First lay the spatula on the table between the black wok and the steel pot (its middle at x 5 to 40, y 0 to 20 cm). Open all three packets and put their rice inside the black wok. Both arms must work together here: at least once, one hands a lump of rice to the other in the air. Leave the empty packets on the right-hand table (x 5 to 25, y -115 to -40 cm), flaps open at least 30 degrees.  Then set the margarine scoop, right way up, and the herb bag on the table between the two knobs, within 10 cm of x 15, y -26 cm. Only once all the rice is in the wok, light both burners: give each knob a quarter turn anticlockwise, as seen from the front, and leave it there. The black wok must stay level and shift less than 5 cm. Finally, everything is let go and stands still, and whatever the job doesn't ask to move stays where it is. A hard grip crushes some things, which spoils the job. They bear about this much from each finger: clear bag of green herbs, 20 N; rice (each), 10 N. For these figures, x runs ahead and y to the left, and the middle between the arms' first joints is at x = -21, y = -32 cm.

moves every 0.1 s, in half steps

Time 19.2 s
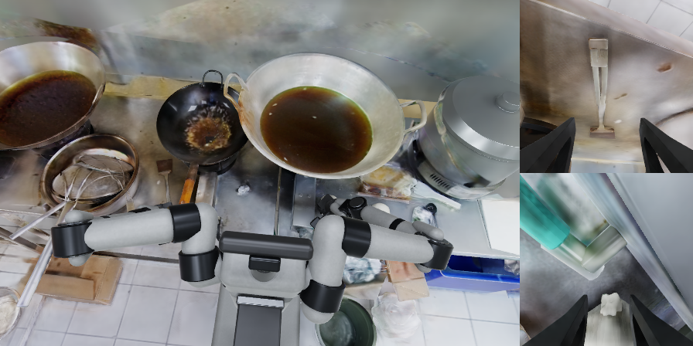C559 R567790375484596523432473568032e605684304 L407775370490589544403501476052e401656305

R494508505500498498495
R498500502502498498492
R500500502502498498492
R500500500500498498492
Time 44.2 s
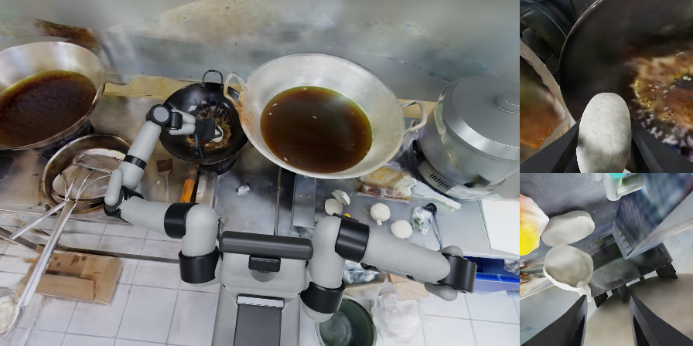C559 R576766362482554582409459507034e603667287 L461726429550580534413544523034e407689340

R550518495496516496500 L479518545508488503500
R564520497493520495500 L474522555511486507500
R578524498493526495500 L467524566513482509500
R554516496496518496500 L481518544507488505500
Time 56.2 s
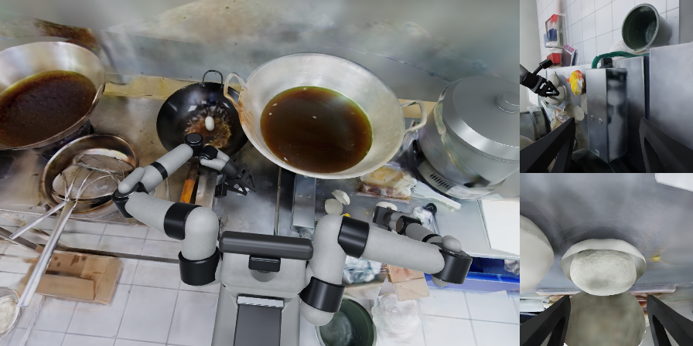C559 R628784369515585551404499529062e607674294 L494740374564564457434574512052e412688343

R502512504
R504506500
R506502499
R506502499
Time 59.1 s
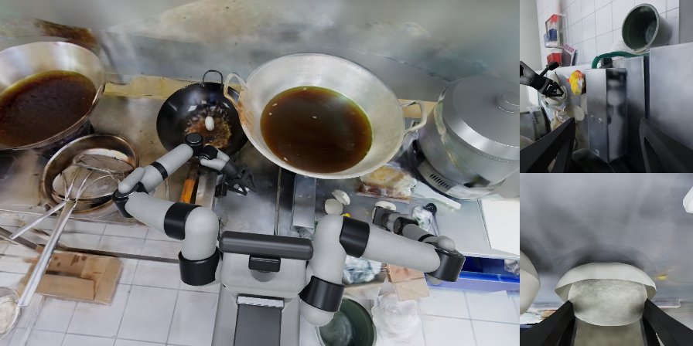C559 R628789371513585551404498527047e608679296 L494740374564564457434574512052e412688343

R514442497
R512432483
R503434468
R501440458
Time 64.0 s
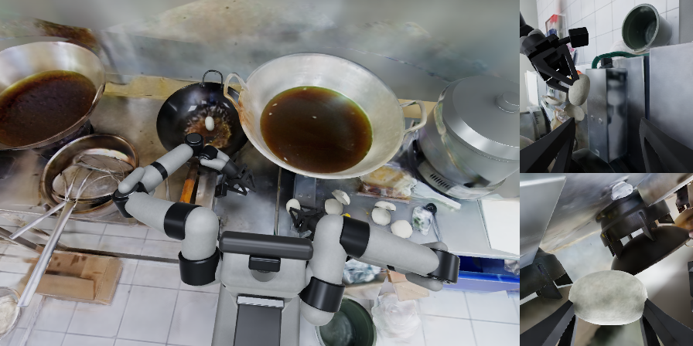C559 R531757367440531574423452457047e606683294 L494740374564564457434574512052e412688343

R416480503508480503500
R442482504506486503500
R446480506504486502500
R438478507504482500500
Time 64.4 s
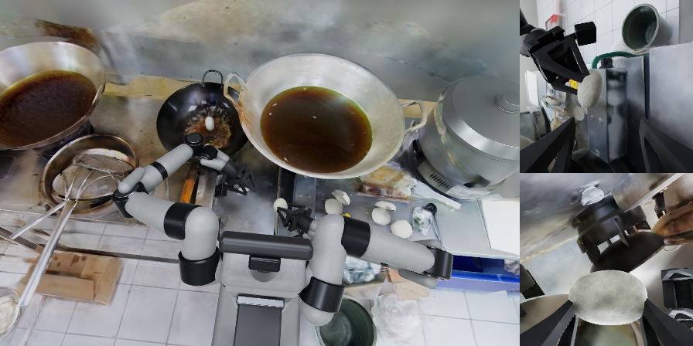C559 R519755367432528568429452449047e606687297 L494740374564564457434574512052e412688343

R428470508508482499500
R445476508508486499500
R456484505504488500500e491500531
R464486504504490500500e489494531
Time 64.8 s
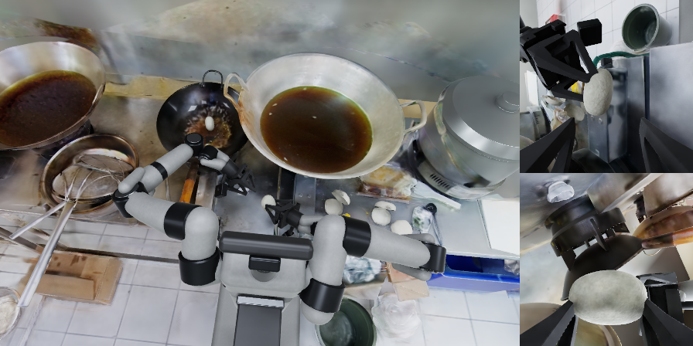C559 R509750368426526562434454441047e605690302 L494740374564564457434574512052e412688343

R468484505504492500500
R475486509504494500500
R480494504500494498500
R482496502
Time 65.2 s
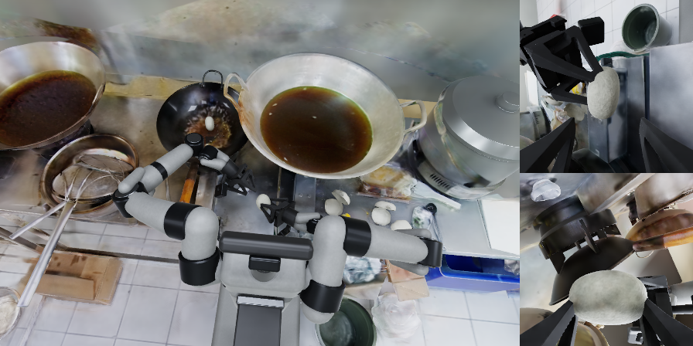C559 R505749368424526559436455438047e603689305 L494740374564564457434574512052e412688343

R482492502502496500500e492490521
R480492502e491488525
R482494504502494500500
R488492505
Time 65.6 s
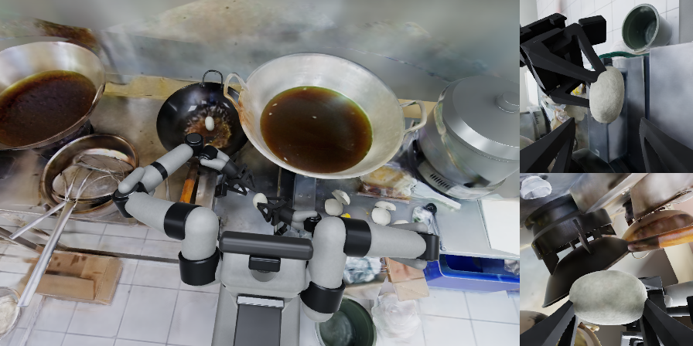C559 R502747369423526558438455436047e602688308 L494740374564564457434574512052e412688343

R494498501
hold
R496502500
R496502500
R496502498
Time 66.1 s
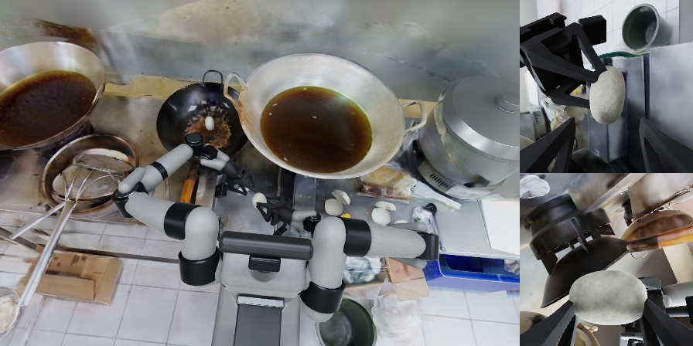C559 R501747369422526557438455436047e602688309 L494740374564564457434574512052e412688343

hold
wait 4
L513516491
L526528481
L530534479
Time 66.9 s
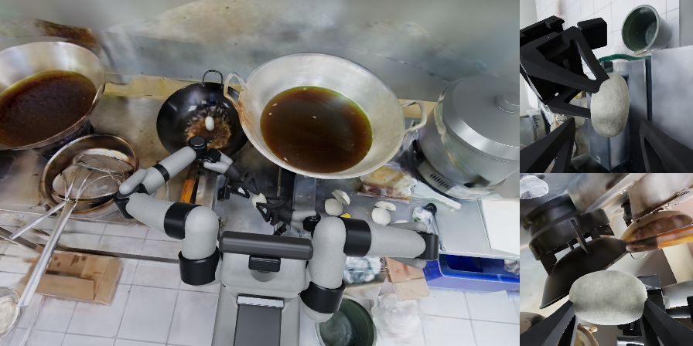C559 R501747369422526557438455436047e602688309 L497743371563564456434574513052e412690343

L522528484
L517520488
L515518490
L513516493
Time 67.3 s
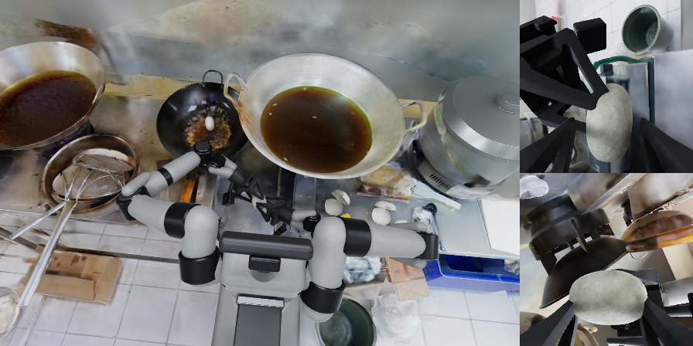C559 R501747369422526557438455436047e602688309 L500746369563564456434574513052e412694343

L511514493
L511512493
L511512493
L511512493
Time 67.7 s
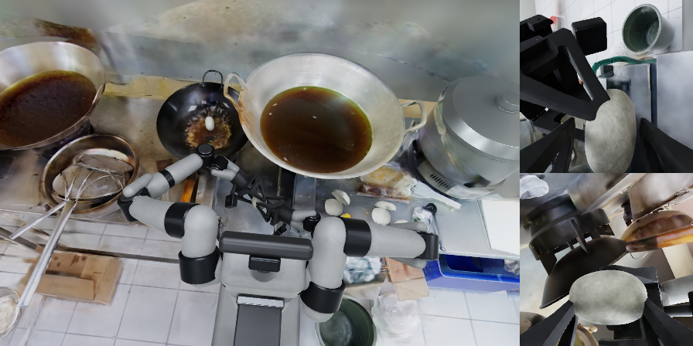C559 R501747369422526557438455436047e602688309 L502748368563564456434574513052e412695343

L508510495
L504508498498498500495
L500506498498498500495
L500504498498498500495
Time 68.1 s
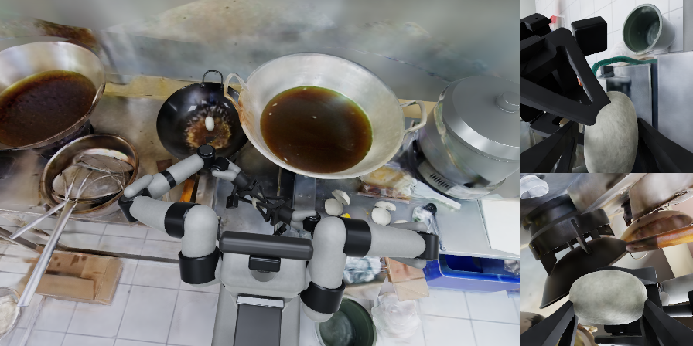C559 R501747369422526557438455436047e602688309 L503748368563564456434574513046e413696343

L500504498498500500495
L500504498500500500495
L500502498500500500495
L500500500498500498495
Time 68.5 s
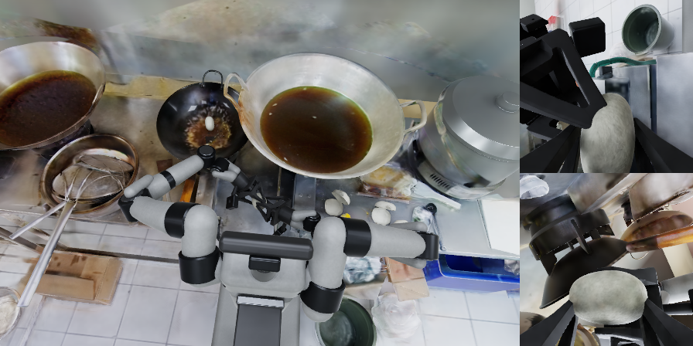C559 R501747369422526557438455436047e602688309 L503749367563564456434574512040e413696343

L502498500500500498495
L502498500500500500495
hold
hold
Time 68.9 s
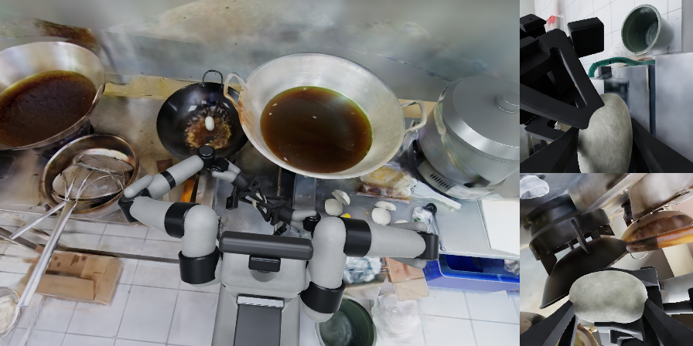C559 R501747369422526557438455436047e602688309 L502750367563564456434574512034e413696343

hold
hold
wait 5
R500500502500500500522
R500500500500500500522
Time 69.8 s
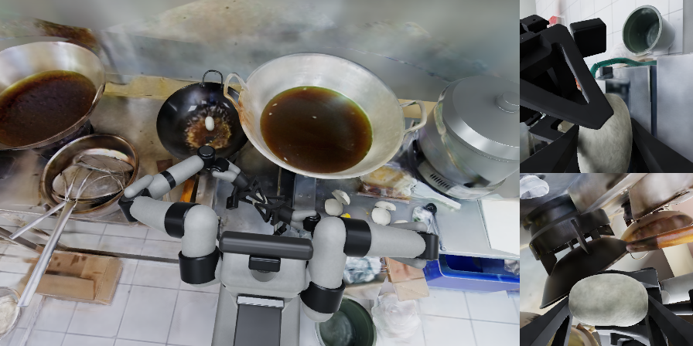C559 R501747369422526557438455436062e602688309 L503749367563563456434574512034e413696343

R500500500500500500513
L496504502
R527496485500502498500e501466490 L478486516502498502500
R551490470e507444469 L459466531504496502500
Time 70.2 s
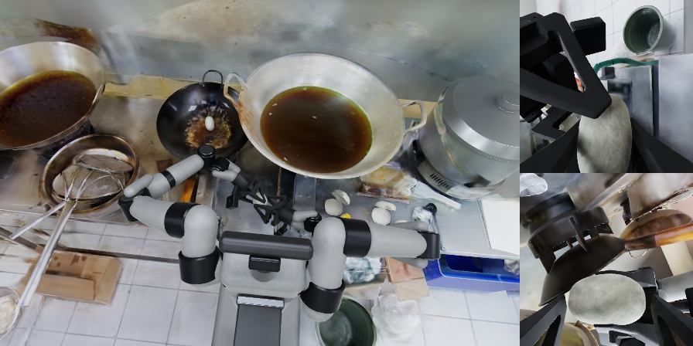C559 R503746367422526557438455436068e602685308 L502747368564563456434574512034e412695343

R558492474500504498500 L459462533
R561502483498514496500 L461462544508490503500
R558508482496518496500 L463460548512488503500
R570518480495520492500 L458454555517484504500
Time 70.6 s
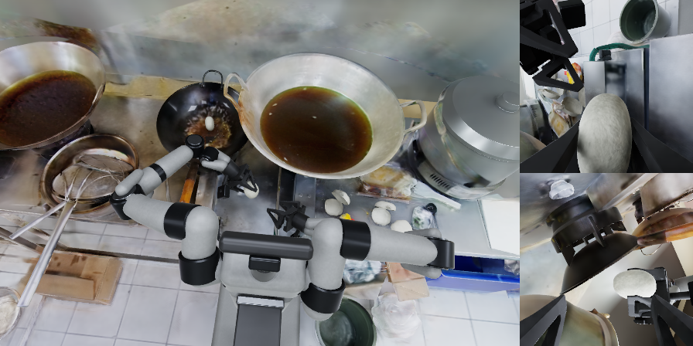C559 R515747363428528563432456442068e604678300 L494739376565567464432572513034e410688341

R549512489497514494500 L472466537510490503500
R547514489495516494495 L472472535513490505500
R555516488495522494495e496476482 L465472548517488506500
R569524485493526493492e496474478 L452466561519486508500
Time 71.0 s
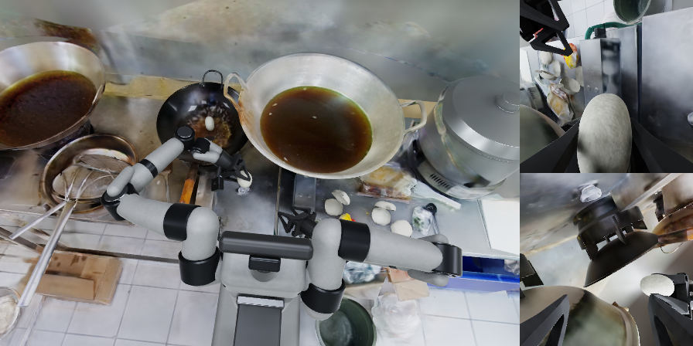C559 R523749360435532569425456451064e604674296 L489734382565571473430570514034e408683339

R550516497497516494492 L467476544513490507500
R551508503499516494492 L465484544513490509500
R562518493495522494492 L457484551517490510500
R575526490493528493492 L447478564521488512500
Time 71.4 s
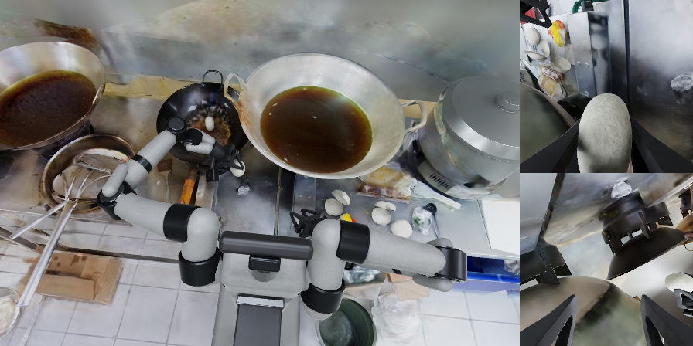C559 R536752360448536577417459463050e603670292 L482729393562577487425564518034e407679338

R551522486493518495492 L463484544515492506500
R549522487493518495492 L464488542513492507500
R561522487495522494492 L455490551515490510500
R572530482491526493492 L444490562517486512500
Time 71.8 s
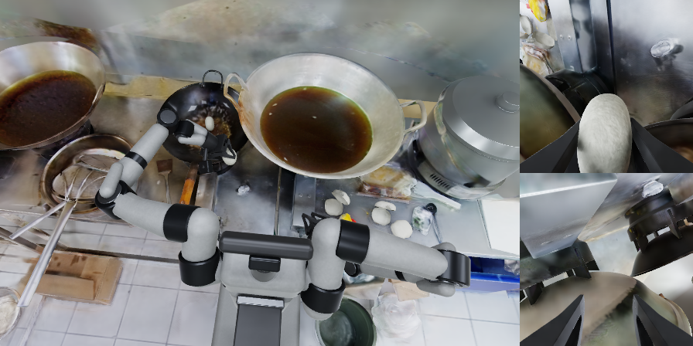C559 R546756359459540582411461475037e603669289 L474726403558581499420557519034e406678338

R551522484493518495495 L462492540511492509500e498510502
R549520487496518496500 L462498540511492509500e498514504
R559524484493522495500 L457506549513490511500
R572530480491526493500 L446508558515488512500
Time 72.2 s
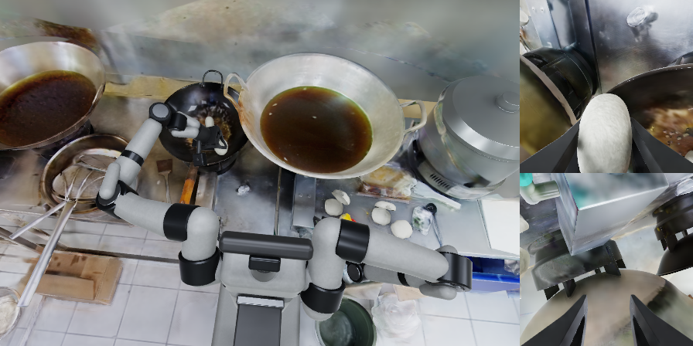C559 R557759357472543586408464488034e603668287 L466724413552585512415549520034e407679339

R551520484493518495500 L464502540511492507500
R549520485493518495500 L466508540509490507500
R559522484493522495500 L459514549509488511500
R572528480491526493500 L446512560511486513500
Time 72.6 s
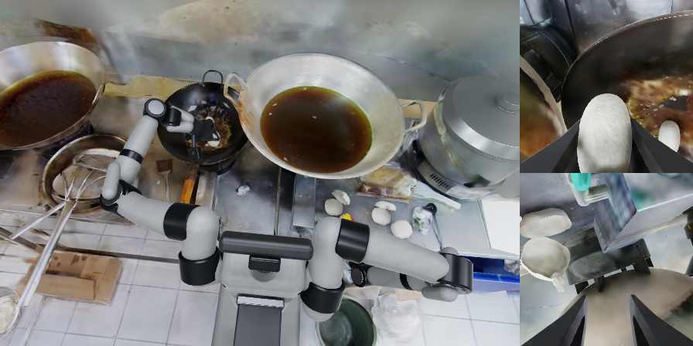C559 R567763355485547587406467502034e603668286 L458724423545587522411542518034e408682341

R551520484493518495500 L464510540509490509500
R549518487496518496500 L466518538507490511500
R561522485495524494500 L457526547507486513500
R572528480493526493500 L448526558510482515500
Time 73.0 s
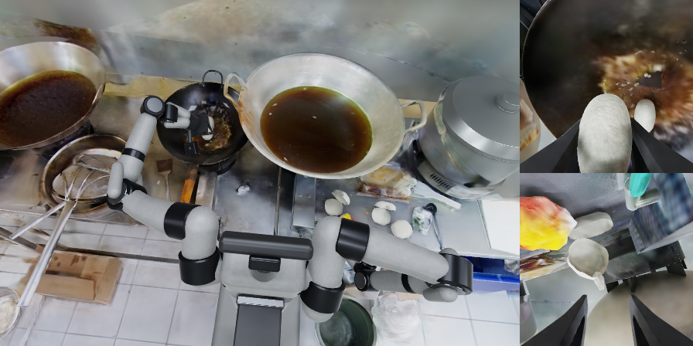C559 R576767353497550587406470514034e603669286 L453726430538588530407535515034e409684343

R547516489495516494500 L464522536505488512500
R549516489495518494500 L470530535501488512500
R561520487495522494500 L461536544502484516500e520506520
R573524484493526493500 L451540552504480518500e524506522
